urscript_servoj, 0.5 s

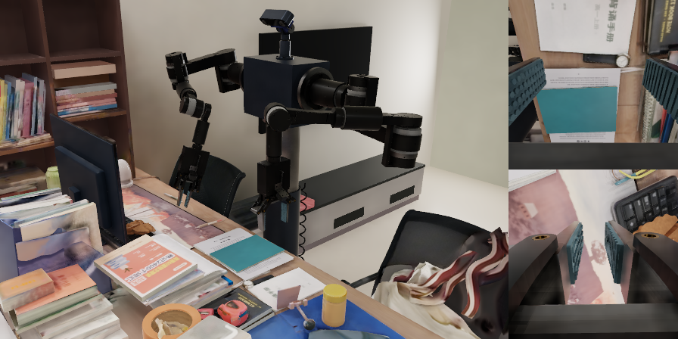R joints -11 88 -74 61 78 0, 498 -24 142, 35 4 -94, 90 -27 33, 20. L joints -4 14 -105 88 -93 58, 420 421 208, 0 0 -100, 100 6 0, 81. Torso joints 270. Base. Head 0 49. Camera 1221 1453 863, -54 -77 -34, -82 58 0
servoj([-0.1917, 1.5307, -1.2837, 1.0569, 1.3614, -0.0073]) # right
rq_move(195) # right
servoj([-0.0632, 0.2404, -1.8256, 1.5378, -1.6288, 1.0181]) # left
rq_move(10) # left
set_torso([0.270])
set_base([0.000, 0.000, 0.0000])
set_head([0.0001, 0.8568])

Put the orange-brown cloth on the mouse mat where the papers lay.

servoj([-0.1312, 1.4881, -1.0541, 1.2097, 1.2865, 0.3336]) # right
rq_move(48) # right
servoj([-0.0716, 0.2504, -1.8155, 1.5346, -1.6389, 1.0186]) # left
rq_move(1) # left
set_base([0.000, 0.000, 0.0004])
set_head([0.0000, 0.8547])
